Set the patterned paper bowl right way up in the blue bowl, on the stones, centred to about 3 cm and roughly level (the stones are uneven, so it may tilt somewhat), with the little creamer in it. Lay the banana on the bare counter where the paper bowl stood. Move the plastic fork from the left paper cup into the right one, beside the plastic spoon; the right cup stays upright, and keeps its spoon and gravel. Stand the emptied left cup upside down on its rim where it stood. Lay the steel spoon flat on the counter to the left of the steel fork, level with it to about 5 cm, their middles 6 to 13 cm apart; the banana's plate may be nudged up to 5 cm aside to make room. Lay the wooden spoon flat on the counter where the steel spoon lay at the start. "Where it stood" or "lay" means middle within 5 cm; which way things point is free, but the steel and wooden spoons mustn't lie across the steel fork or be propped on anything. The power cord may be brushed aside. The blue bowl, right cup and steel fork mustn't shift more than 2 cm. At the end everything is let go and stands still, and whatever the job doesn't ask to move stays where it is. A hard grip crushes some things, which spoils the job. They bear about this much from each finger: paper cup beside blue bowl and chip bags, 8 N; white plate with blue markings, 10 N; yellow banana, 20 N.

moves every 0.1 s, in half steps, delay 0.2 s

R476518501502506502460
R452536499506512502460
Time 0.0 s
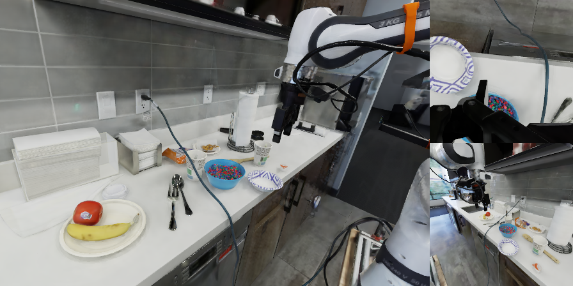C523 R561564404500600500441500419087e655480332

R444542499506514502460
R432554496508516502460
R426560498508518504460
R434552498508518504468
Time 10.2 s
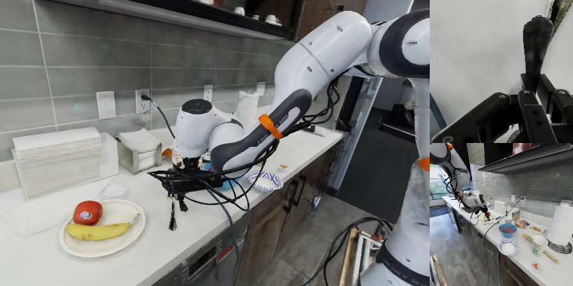C523 R486619394490596526407500464013e591493364

R453516437504508500490
R452516431504508500490
R455516444504508500490
R453522441504508502490
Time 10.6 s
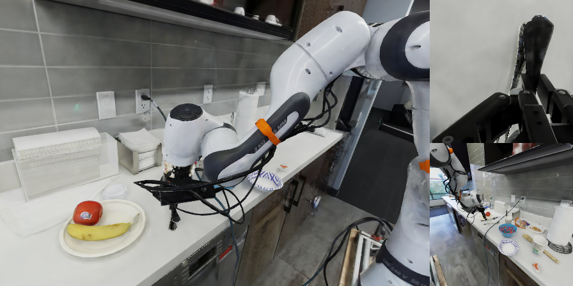C523 R482620384491596526406500466013e588495361

R455526446504508502490
R459528452506508502490
R466536470506506500490
R473542487506506500490
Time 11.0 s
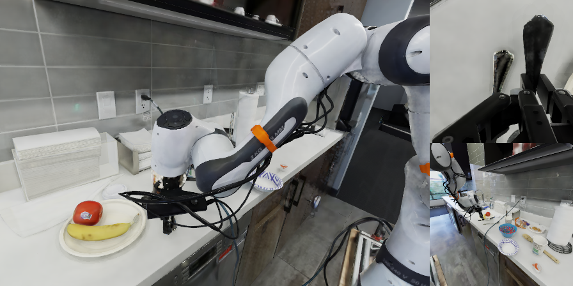C523 R478622374491596525405500468013e584497359

R478544501506504500490
R479542509506504502490
R479536509506504502490
R478530507506502504490
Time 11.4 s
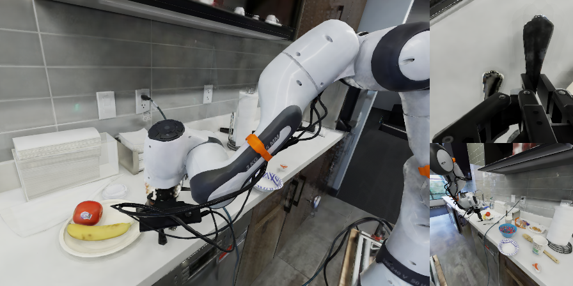C523 R477628371493597525405501469013e581500359

R478526505506502504490
R478526505506502506490
R478528505506502506490
R478526505506502506490
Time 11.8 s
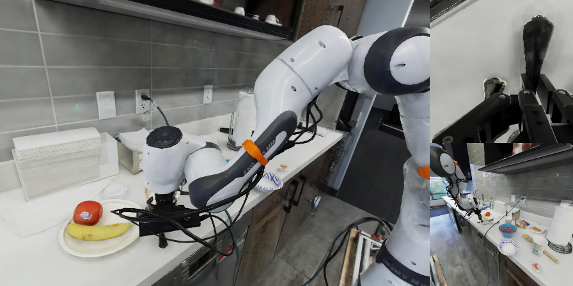C523 R477630371494596526405502470013e579502359

R478520505506502506490
R476516503506502506490
R476512503506500506490
R476510503506500506490
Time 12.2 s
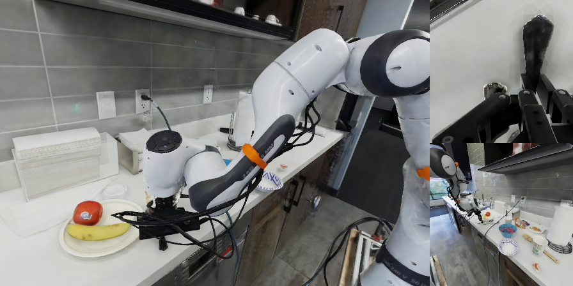C523 R477632372494596526405502470013e579503359

R478510505504500506514
R482510503504502504513
R488508501502502502513
R492506502502500502505
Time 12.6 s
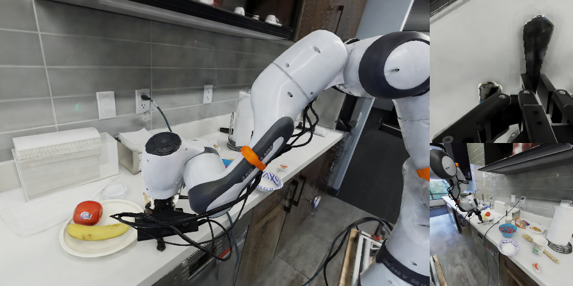C523 R475633372492596528404501470024e578503358

R498502500
hold
R504498500
R504498500
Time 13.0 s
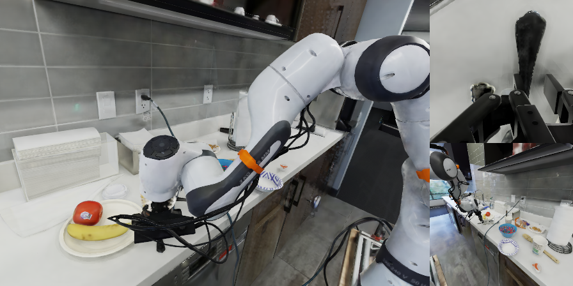C523 R474634372491595528405500470026e577504358

R504498500
R504498500
R504498500
R504498500
R504498500
R504498500
R504498500
R504498498
R504498498
R504498500
R504498500
R504498500
R504498500
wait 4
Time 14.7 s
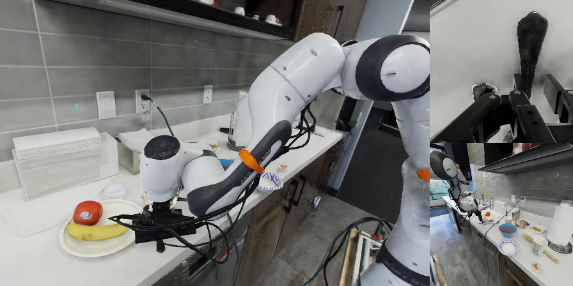C523 R474633372491595528405500470026e577504358

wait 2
R500464502
R500428504498496498500
R509410524498482494500
R524406541499470486500
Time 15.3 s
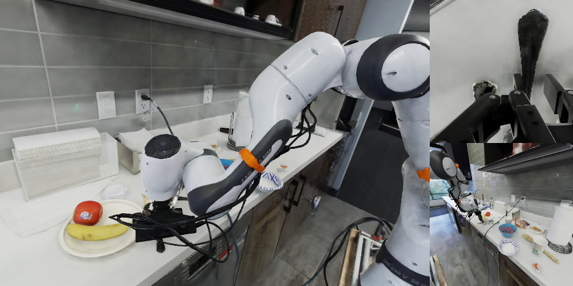C523 R473631373490595529405499470026e579502359

R537424556499460482500
R543444560497454480500
R543460560497450478500
R543466558495450478500
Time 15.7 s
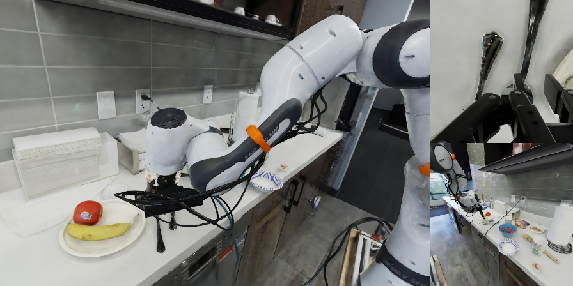C523 R476617383489595528413504452026e586497361

R539466556495448478506
R537464554495448480506
R535462554495448480500
R535460554495448482500
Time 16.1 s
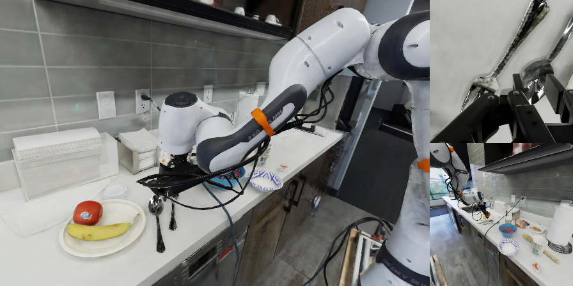C523 R480613393490596526426510433033e590494364

R535460554495448482500
R533460554495448482500
R533460554495446482500
R531460554495446482500
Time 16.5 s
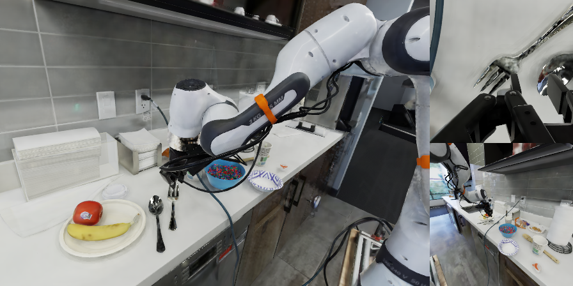C523 R484607403491597523446515417033e595492367

R529460554495446484500
R527458556493446484500
R525458555493446486500
R521456557493446486500
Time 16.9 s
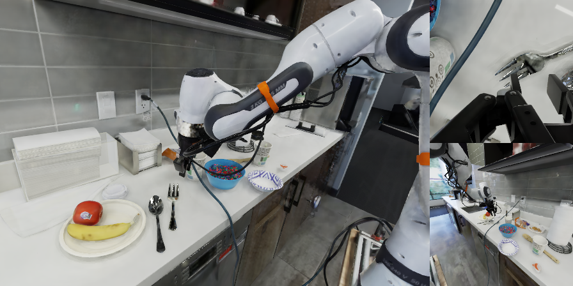C523 R490602415493597521475519405033e599490369

R519456559493446486500
R517456557493446486500
R513458553491450487500
R510462545491456489500
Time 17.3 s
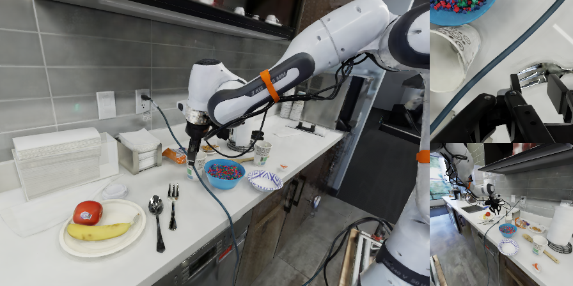C523 R495597424494598520498520402033e602489371

R506466536490462491500
R499476520492472494500
R495480512492476496500
R494484508492480496500
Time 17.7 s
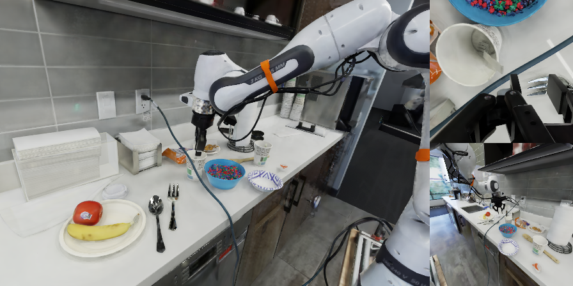C523 R498592433495598518518519403033e604489373

R494484508490482495500
R493484510490484497500
R493484510490484497500
R491486510490484497500
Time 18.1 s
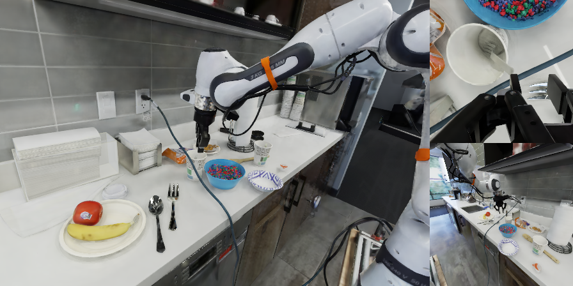C523 R499591435495598517526518405033e604489374

R491486510490484497500
R490488505490488497500
R488492501492492500500
R484494495492494500500
